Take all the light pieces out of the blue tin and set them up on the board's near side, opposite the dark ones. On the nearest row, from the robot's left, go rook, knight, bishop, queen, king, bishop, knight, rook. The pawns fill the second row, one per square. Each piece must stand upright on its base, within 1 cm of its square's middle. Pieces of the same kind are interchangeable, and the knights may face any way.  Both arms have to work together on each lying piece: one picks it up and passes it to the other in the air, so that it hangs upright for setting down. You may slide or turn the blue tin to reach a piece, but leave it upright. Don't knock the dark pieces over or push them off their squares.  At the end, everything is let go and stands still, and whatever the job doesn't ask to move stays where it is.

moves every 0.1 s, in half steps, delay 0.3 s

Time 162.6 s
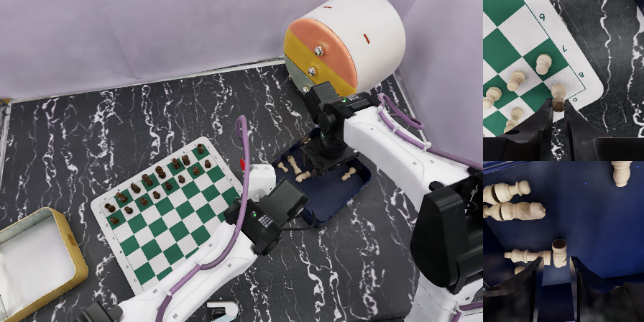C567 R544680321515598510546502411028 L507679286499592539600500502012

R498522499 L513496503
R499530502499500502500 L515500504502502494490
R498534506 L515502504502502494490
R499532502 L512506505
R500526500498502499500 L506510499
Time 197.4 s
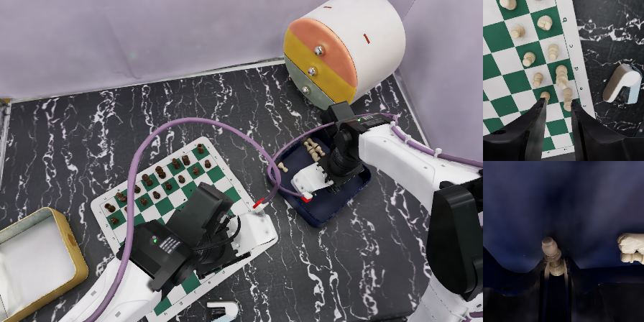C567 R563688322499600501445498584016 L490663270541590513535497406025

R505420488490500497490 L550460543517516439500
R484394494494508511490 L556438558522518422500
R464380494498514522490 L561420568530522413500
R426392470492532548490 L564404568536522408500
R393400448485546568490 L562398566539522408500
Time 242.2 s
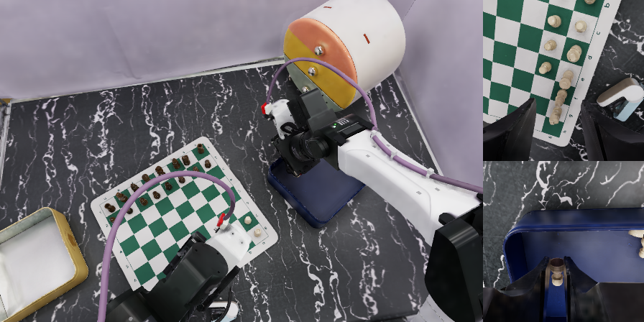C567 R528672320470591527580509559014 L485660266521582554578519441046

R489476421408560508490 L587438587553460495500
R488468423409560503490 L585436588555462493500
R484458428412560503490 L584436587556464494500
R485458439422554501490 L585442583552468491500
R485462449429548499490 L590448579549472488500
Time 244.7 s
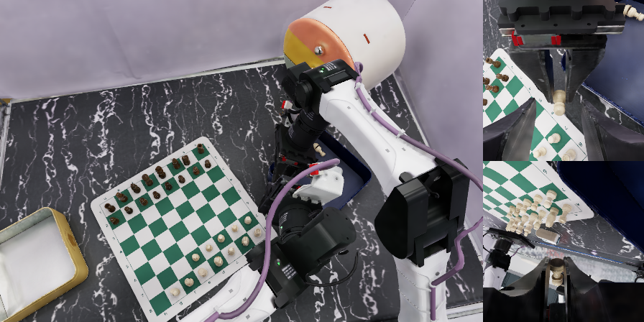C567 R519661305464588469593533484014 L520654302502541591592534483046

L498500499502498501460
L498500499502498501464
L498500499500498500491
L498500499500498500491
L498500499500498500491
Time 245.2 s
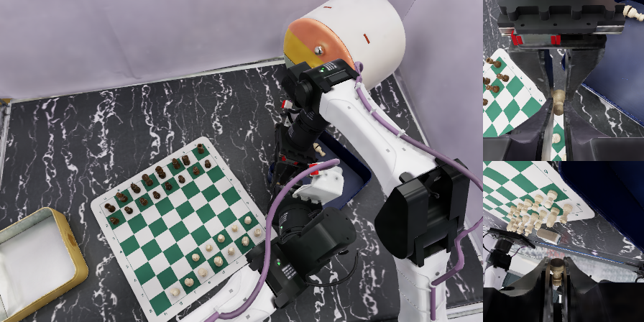C567 R519661305463588469593533484014 L520654302502541591592534483010

R500500500500500500519
R500500500500500500519
R500500500500500500517
hold
L504502498
L504502498
L504502498
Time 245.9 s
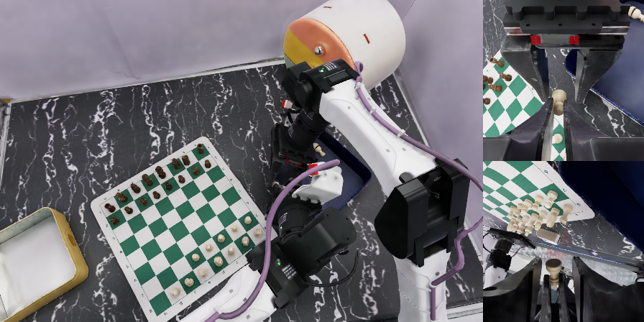C567 R519661305463588469593533484032 L519653302500540592592535485010

R505494504 L506494489
R511488506501498498500 L506486479
R527488524514488496500 L491484457489498494491
R545496537525480492500 L473480439482494490491
R566514567548466482500 L437490420468488479491
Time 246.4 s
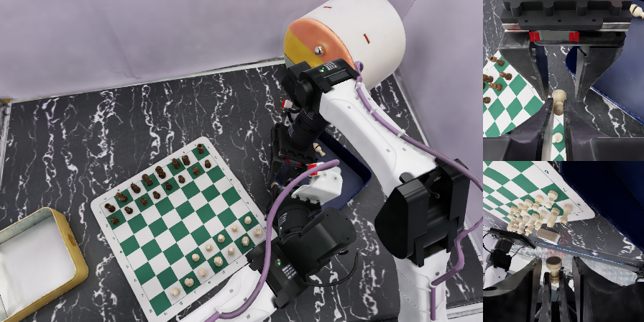C567 R518661305463588470593534484032 L519654302499541591592535485010

R581528590566458476500 L407492408455482466491
R586530604580450472490 L381506402446478461491
R586522609588444469490 L366522408441472459491
R586512607589444464492 L358538412437468464491
R585506608587444460500 L359548407436468468491
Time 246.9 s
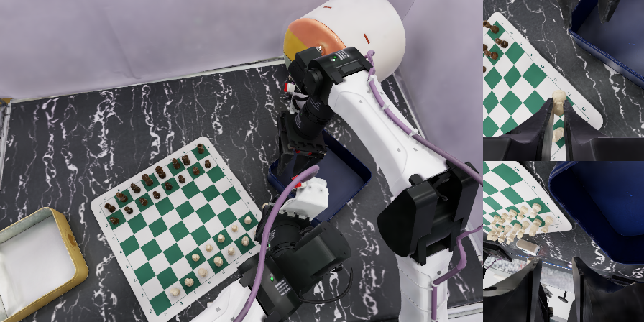C567 R526660313471594484595530505031 L512656291498554584595527484010

R585506611584446455500 L367546409439470468491
R585508614583446449500 L372540410443472469491
R571520602572458456500 L382542424451472475491
R556528590563468464500 L391548434460472483491
R538546564543480476500 L427560456473480486491
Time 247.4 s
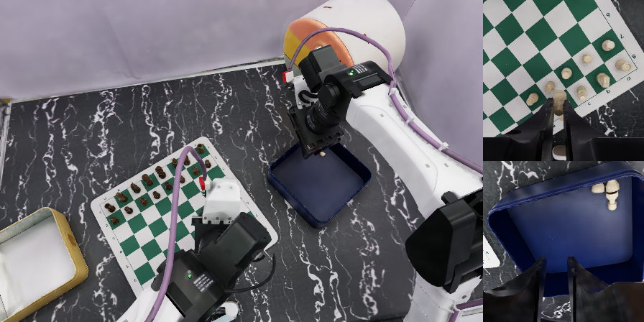C567 R539663326488597521590502544022 L484662278494580560600506501010

R530562540527490483500 L458570473486488489491
R522556523515496489500 L482558480492496491491
R520548514509498492500 L496542486495500493491
R516530515508500494500 L502522494498500493491
R514524514507502495500 L501514496
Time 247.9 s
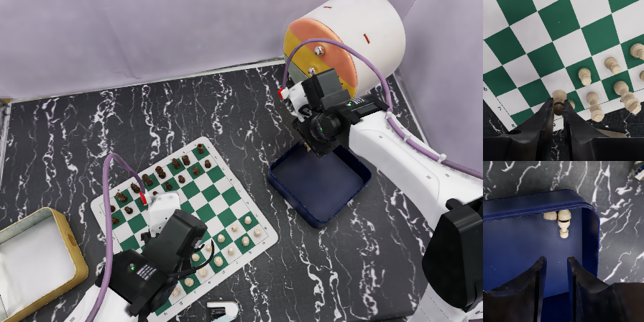C567 R547672333498591540578477558022 L465673269491591541598502518010

R514518514507502495500 L499512494
R514518511504502495500 L498512493
R515518510504502495500 L498510493
R516520508504502495500 L496510492
R515518507504502495500 L495508493
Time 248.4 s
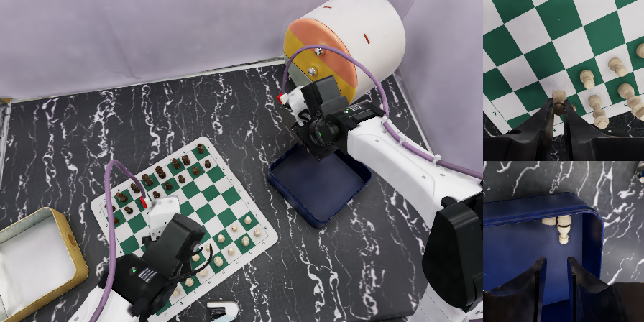C567 R547675333498591542577475558022 L465676269492591541598501518010

R509514505 L498504496
R503506505
R499504504
R498506499
R500508497
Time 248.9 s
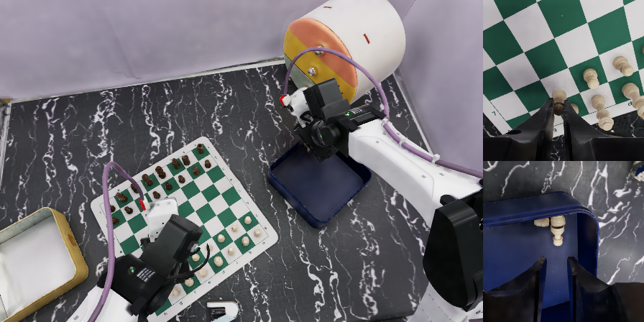C567 R549676334500590544577472557022 L465678268493592539598500518010

R499508494
R499508494
R498506496
R500504497
hold
hold
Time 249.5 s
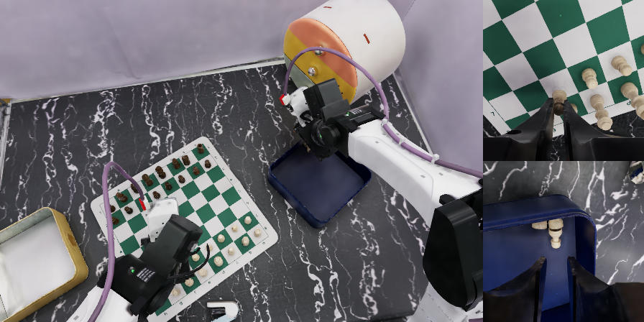C567 R550677335500589545577472557022 L465678268494592539598499518010

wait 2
R498500499492510509500 L502504504
R498500499488520518500 L503510505503500500491
R498500499488518518500 L502518504
R497492503493514515500 L498526499499500502491
R496494505498508512500 L500520500
R494500511501506508500 L500514503
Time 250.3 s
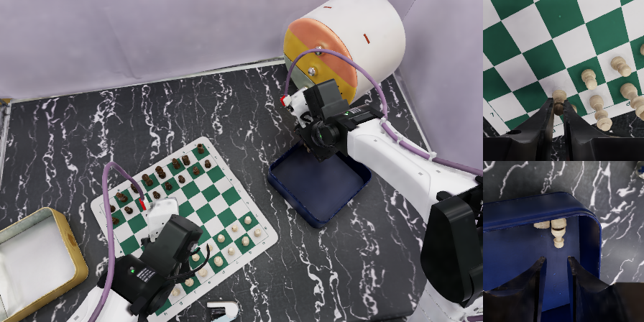C567 R550679334500591541579475555022 L465678268494592540598499518010

R497508510499506507500 L502512504
R502516510498506506500 L502512501
R502510510499504507500 L500512500
R498502512502504507500 L500512500
R494494511504504508500 L500514503
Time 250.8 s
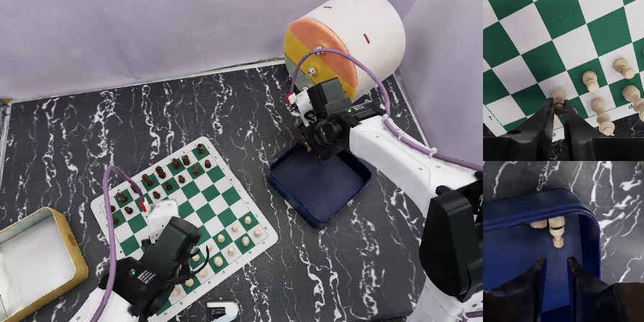C567 R551680334500592539582478553022 L465679268494591540598498518010

R492494509502502507500 L502512504500500500491
R492494506502502507500 L500510503
R492494506502502507500 L500510500
R494494508503502505500 L498508499
R495494506 L500504500
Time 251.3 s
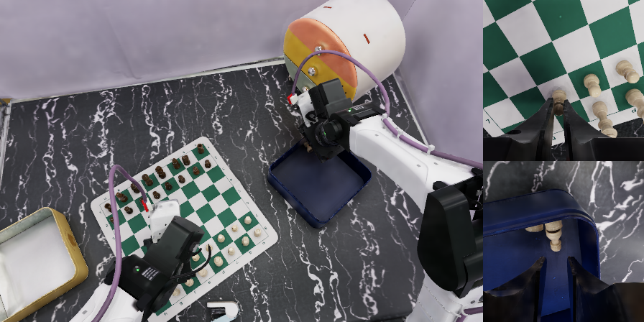C567 R552682334500593538583479552022 L465682268493592539598499518010

R498498509
R499502507
R502514510
R504524511503500500500
R505530504
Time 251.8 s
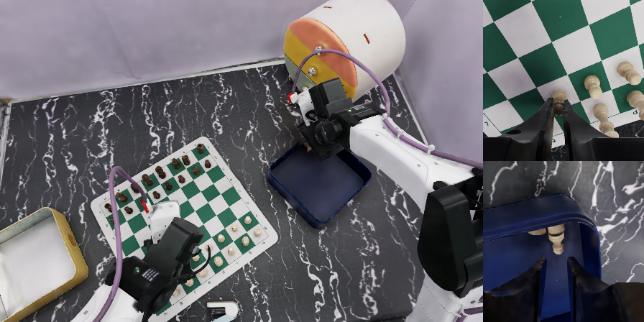C567 R551682335498592539584481551022 L465682268494592539598499518010

R505530497498500499500
R508524491
R504518493
R505514491
R505514491
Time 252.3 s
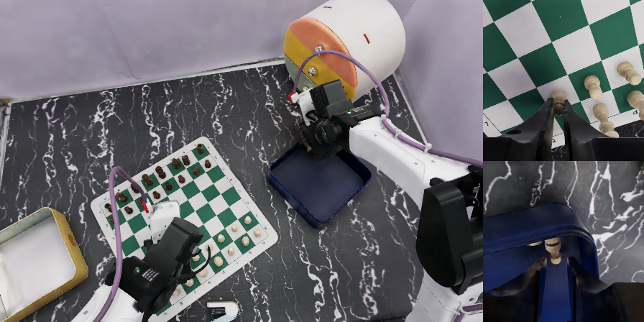C567 R551684336497591540584480550022 L465682268494592539598499518010

R506514489
R506514489
R505514491
R502510494
R501504498
hold
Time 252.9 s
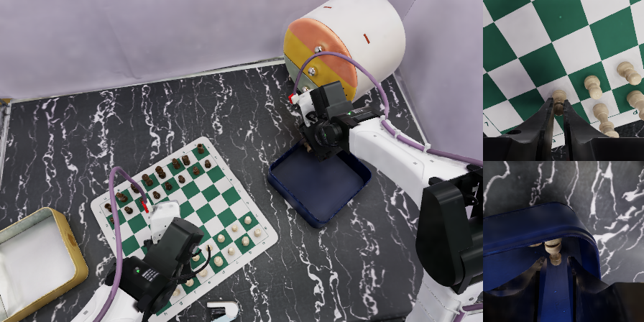C567 R552685336497592540584481550022 L465682268494592539598499518010

hold
hold
R500498500500500500477 L500502500500500500514
R500498500500500500477 L500502500500500500514
R500498500500500500486 L500502500500500500512
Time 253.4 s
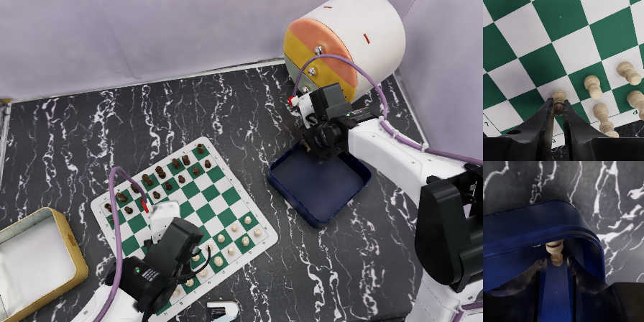C567 R552686335498592539584481550022 L465682268494592539598499518010

R500498500500500500490
R500498500500500500490
R500498500500500500490
hold
R500492497498500499490 L498486499497500503500
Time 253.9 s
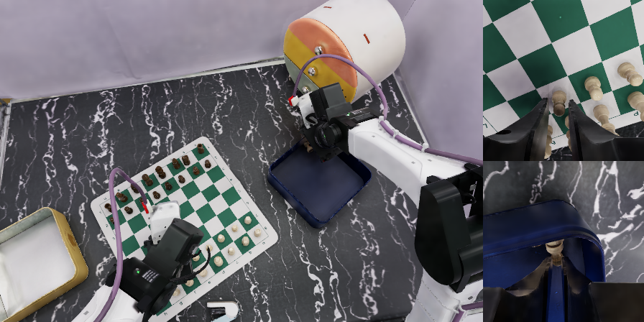C567 R552686335498592539584481550011 L465683268494592540598499518020

R499486494497500497490 L497476497495500503500
R497470487493498499490 L497450495493500505500
R492454481489496504490 L497426497493500505500
R479444475487490515490 L503422505499500502500
R468440473489486530490 L505426512505500497500
R476456470492486529490 L502446507505500497500
R487466469494490526490 L500462503
R492484478500492518490 L500470500
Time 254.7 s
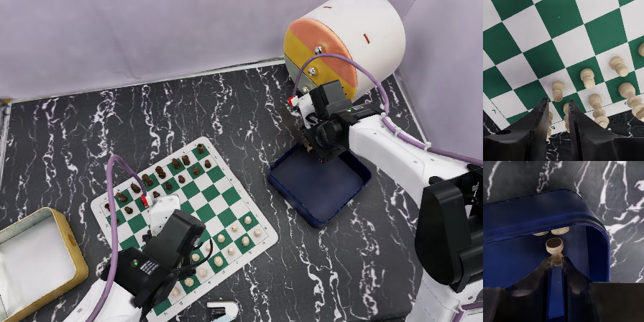C567 R551685332495594533584486553011 L466676269492593537598501518020

R494506485501494511490 L502474501
R492510494504494508490 L502474504
R493504499503496505490 L503474505507500498500
R493498502503496505490 L503476505507500498500
R495494503505498504490 L502482504
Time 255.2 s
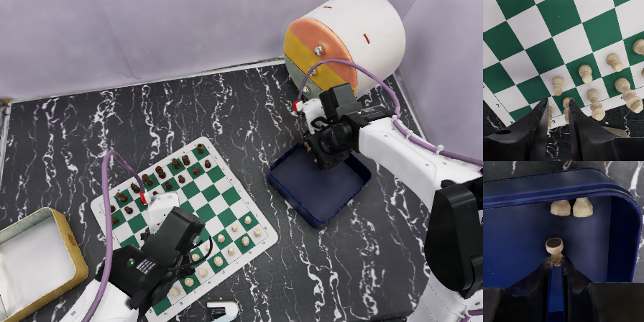C567 R550685327484595526583498556011 L465673269492593537598501518020

R496494502503498503520 L500492503
R496494502503498503520
R497492500503498503518 L498504499
R497492500 L498504499
R497492500 L498504499
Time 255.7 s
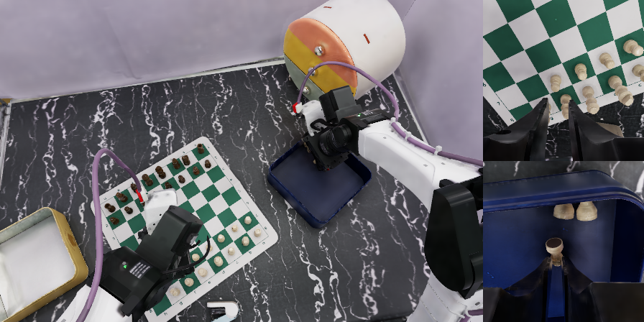C567 R550686327483595527583499556028 L466669270494592540598499518020

R497490503 L498504499
R497488503 L498504499
R500480497502498501500 L498504499
R501470493498500499500
R498448496498498499500
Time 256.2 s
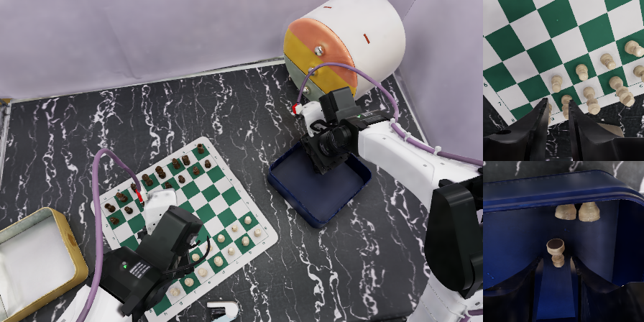C567 R550687327482595526582500557029 L466669270493591540598499518020

R493432499497494500500
R482432519503490503500
R472440531507488504500
R475466524506490502500
R480486515503492500500
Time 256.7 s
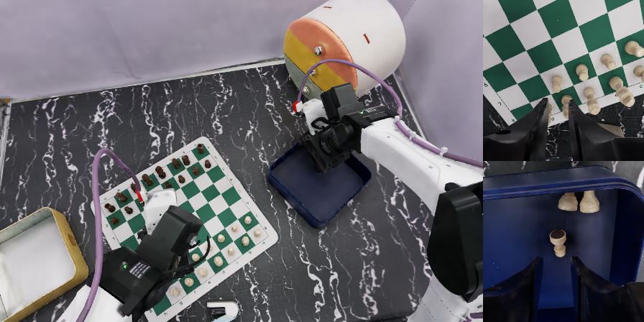C567 R549682327482595526581500558029 L466669270493591540598499518020

R486500504
R487502503
R487502503
R487502503
R487502503
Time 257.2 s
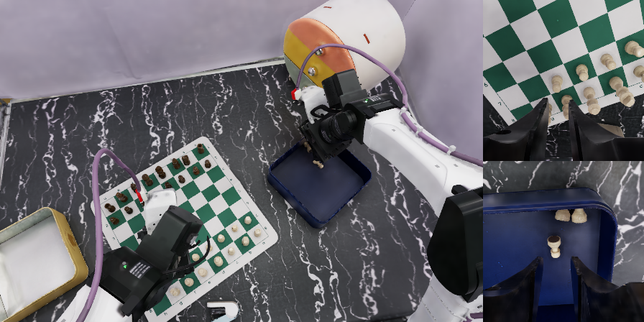C567 R548677331479593529579499561029 L466669270493591540598499518020

R487502503
R489504501
R493510496
R498514493
R501510496
R503504500
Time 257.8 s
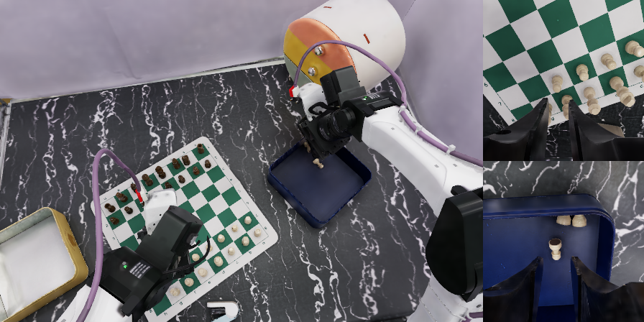C567 R546676332479593530579498562029 L465670270493591540598500518020

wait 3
R500506503502496501500
R499514504502492501500
R500522500500490500500
R503532497497490500500
R501528496497494500500
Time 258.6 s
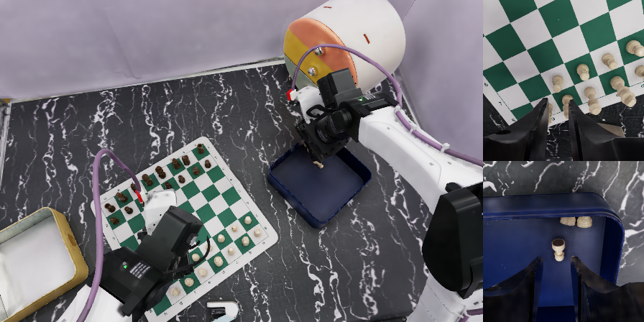C567 R546677331479594528578499563029 L465670269493591540598500518020

R502524494
R502518494
R502514494
R502514494
R504516493
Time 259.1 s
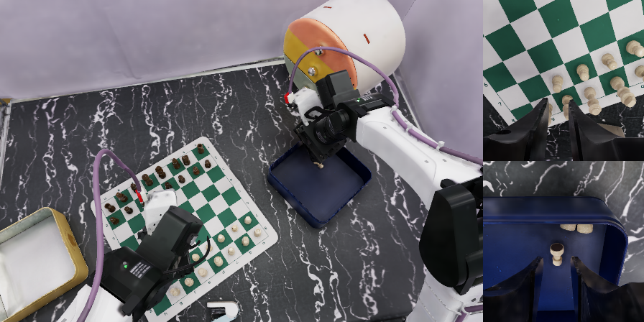C567 R546679331479594527575498566029 L465670270493591540598500518020

R503518497
R500518500500500503500
R498522506
R499530507503500503500
R499530504
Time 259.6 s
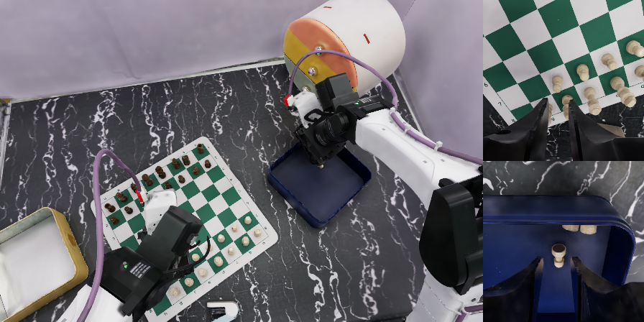C567 R546681331478594526575499566029 L465670270493591540598500518020

R501526498500500500500
R502514501
R500504503
hold
hold
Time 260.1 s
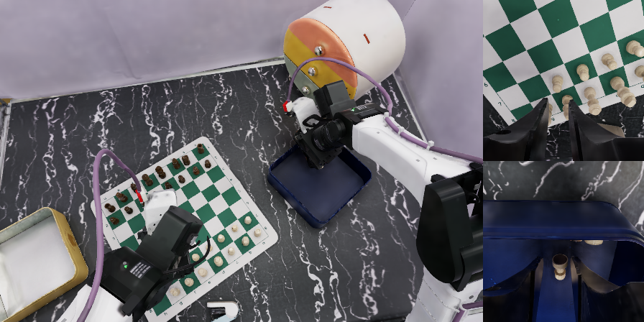C567 R546686330478594525575500566029 L465670270493591540598500518020

hold
hold
R502502501500500500470
R502502501500500500470
R500502500500500500481
R501502498500500500486
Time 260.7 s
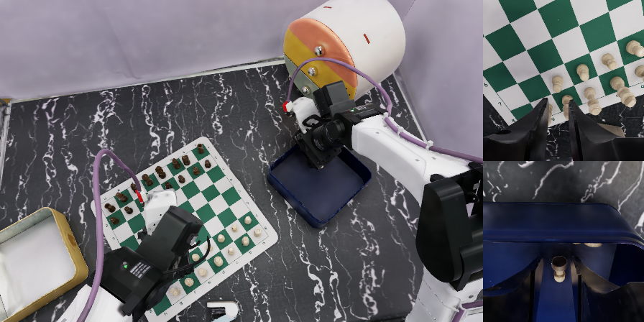C567 R546686331478594526575500566024 L465670270493591540598500518020

R501500498500500500486
R501500498500500500486
R503492497498500499490 L511494506506504499527
R501486496496500499490 L521488515512506502527
R503456490491500498490 L547472531527514504521
R506426484488500495490 L568458546542520509500
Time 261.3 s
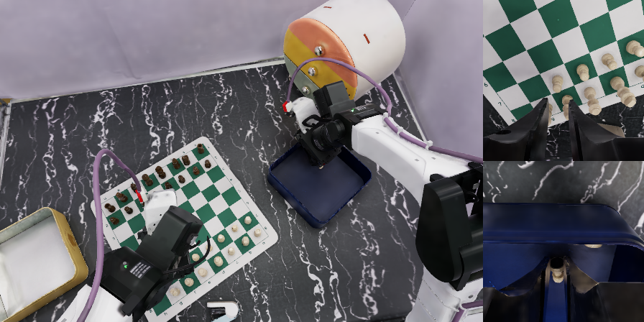C567 R546687331478594526575499566014 L465670270493591540598500518024

R494396472479510501490 L590440561555526512500
R486380460472520506490 L601426572564526514500
R461392434456540513490 L607414578568526515500
R441414411439558520490 L612408578571526514500
R427440396424570520490 L610404574571522517500
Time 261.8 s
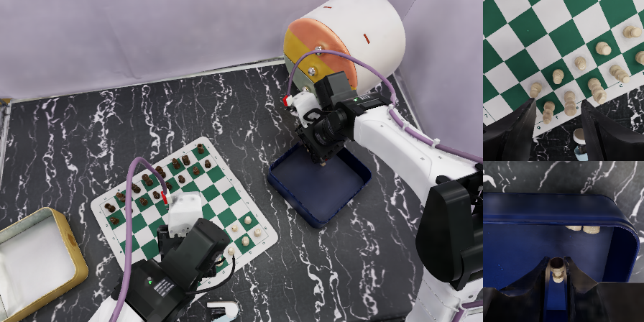C567 R546679330478595522575502566014 L476667272495584554600502505046

R414460388415574518490 L610402574571520517500
R409466387410574512490 L611398573572518520500
R409460390410574509490 L611394570573516518500
R415456405419568504490 L613396564569516517500
R422456415428560503490 L615398561565518515500
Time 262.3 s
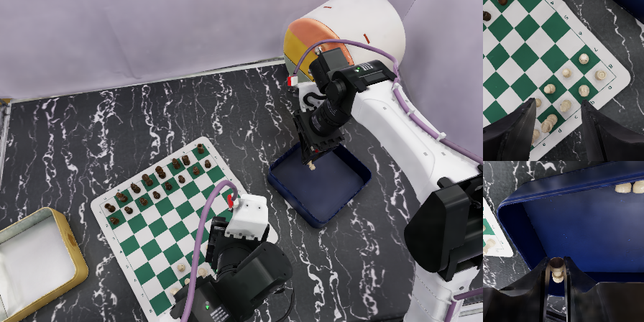C567 R535666320471596500590527535014 L498658280501560580598515487046

R441466436446542500490 L590422564553510508500
R457474455463526498490 L564444568541504500500
R474476471478514498490 L532472568527500496500
R485478480486508499490 L514488574517500496500
R490478484490506500490 L501492571511496493500
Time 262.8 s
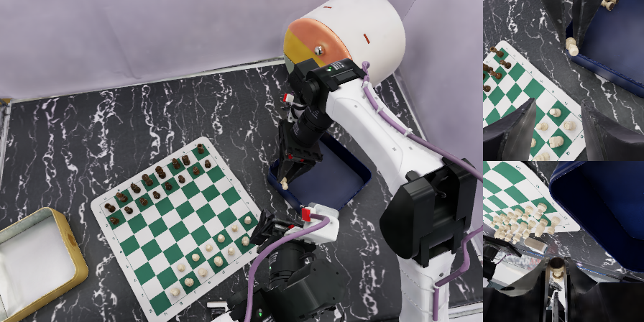C567 R521663308464590475593535492014 L518651288509532594592533480046

R491478485491504498490 L500492562508498494500
R493480486493504499490 L506484546506500492500
R493480486493504499490 L510478532506502492500
R494484485494502498490 L514472524506502489500
R496488489 L515468520506502489500
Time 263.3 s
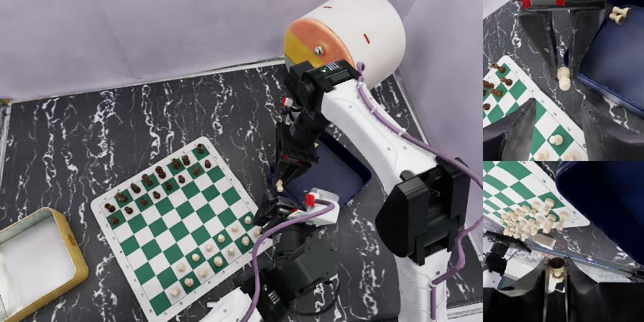C567 R520663307463589472593535487014 L518657298506528596591538484046

R498492493 L513468519506502489500
R500496497 L512470520506502489500
L512470520506502489500
L510470519505500491500
L510474516506500492500
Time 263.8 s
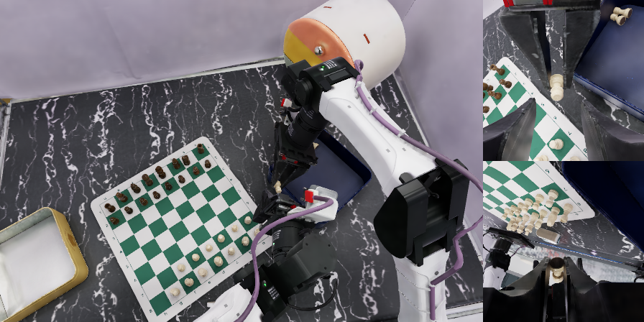C567 R518661305464588470593533485014 L518657299506527596591538484046

L508482509504500495500
L503496503
hold
hold
hold
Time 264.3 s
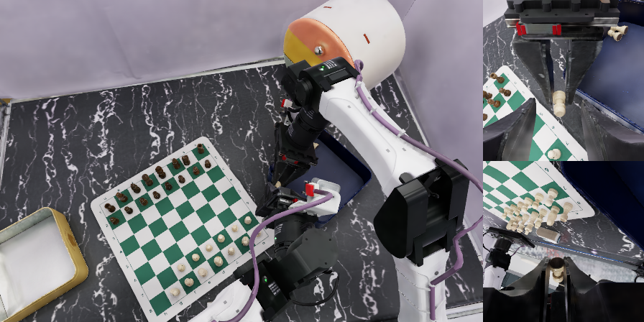C567 R519660305464588469593533485014 L520653302507524597593534485046

hold
L498502499500500500460
L498502499500500500460
L498502499500500500464
L498502499500500500491
L498500499500500500491
L498502499500500500491
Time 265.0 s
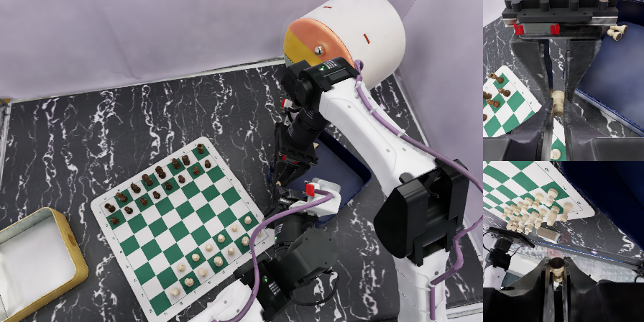C567 R519660305464588469593533485014 L520653302507525597593534484010

R500500503500500500519 L500502500
R500500503500500500519 L500502500
R500500503502500501517
hold
hold
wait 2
